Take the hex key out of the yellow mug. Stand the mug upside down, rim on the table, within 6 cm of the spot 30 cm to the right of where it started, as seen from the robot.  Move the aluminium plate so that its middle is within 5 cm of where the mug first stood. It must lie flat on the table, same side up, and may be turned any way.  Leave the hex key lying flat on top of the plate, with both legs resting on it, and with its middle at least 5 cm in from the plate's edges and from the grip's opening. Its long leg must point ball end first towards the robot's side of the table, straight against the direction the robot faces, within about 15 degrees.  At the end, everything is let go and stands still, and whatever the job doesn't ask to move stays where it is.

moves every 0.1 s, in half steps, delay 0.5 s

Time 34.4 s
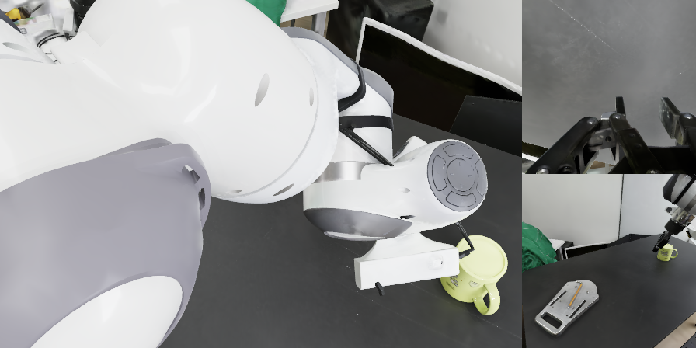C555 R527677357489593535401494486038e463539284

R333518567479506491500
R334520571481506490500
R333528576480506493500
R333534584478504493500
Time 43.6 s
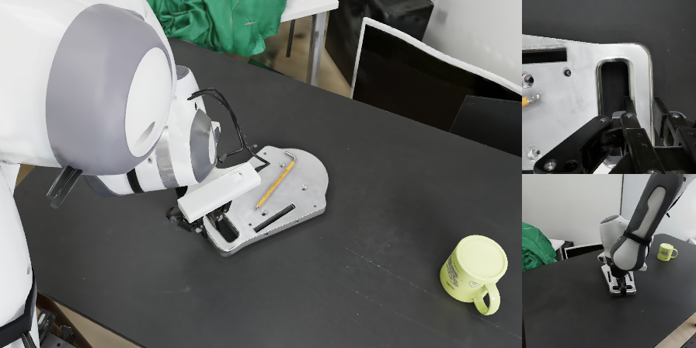C555 R479710366512597481418499443021e457553311

R542480471506490501490
R524490480506494501490
R509498487504496501490
R506506490
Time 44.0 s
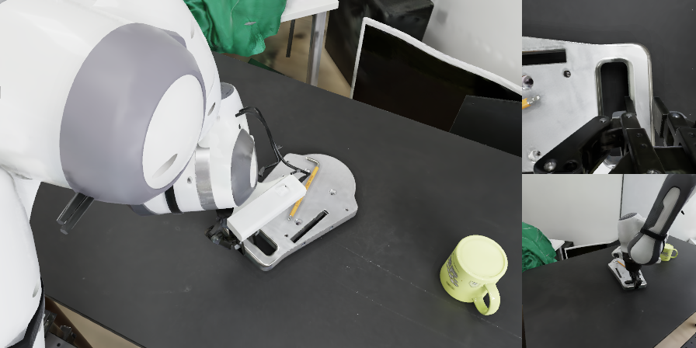C555 R495710358513597482424498435021e462552308

R504510493
R504512493
R504506493
R504506493
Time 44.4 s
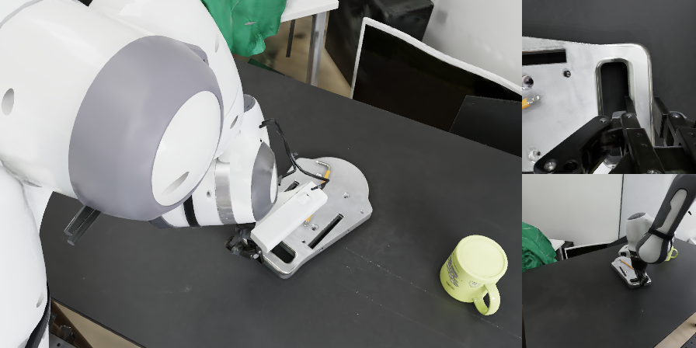C555 R500711356514598484426499432021e465552307

R504506493
R504506493
R504506493
R504506493
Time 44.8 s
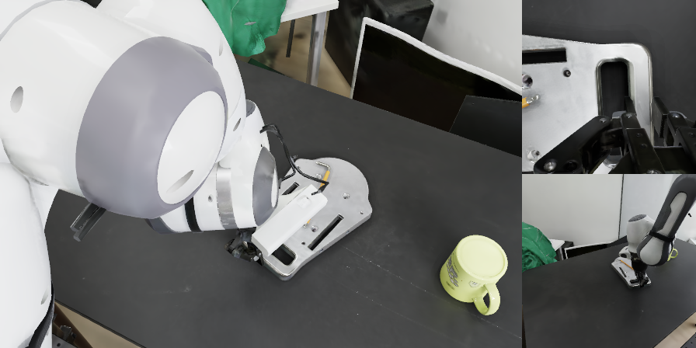C555 R500712356514598484427499432021e465552308

R504506493
R504506493
R504506493
R504506493
R504506493
R504506493
R504506493
R503502495502500500515
R500498498502500500515
R500498498502500501515
R498498499502500501509
R497486497
R495476497
R494450493
R493426489
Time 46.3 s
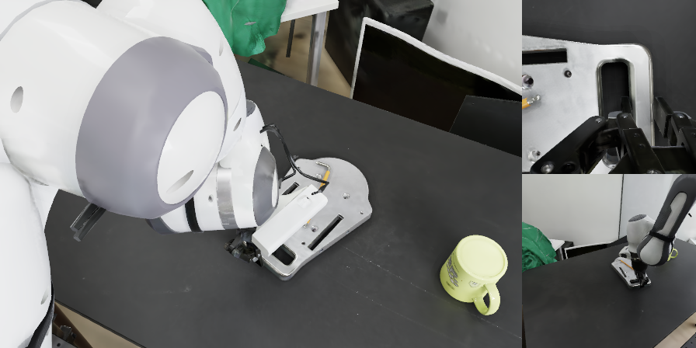C555 R500712356514598484427500432036e465552308

R487388481
R479360474
R475350465
R472356453
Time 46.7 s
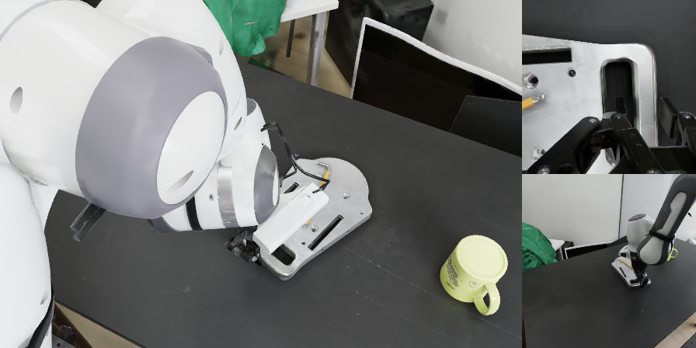C555 R501711357515598485427501432036e464551306

R472388451
R472418451499496506500
R475452457499496506500
R476476462499498506500
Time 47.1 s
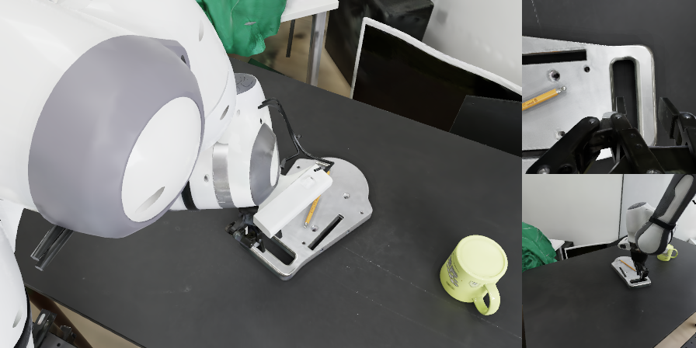C555 R502697359516598485426502433036e460545299

R480490468498498507500
R482496469498498507500
R483496473497498505500
R484496475499496504500
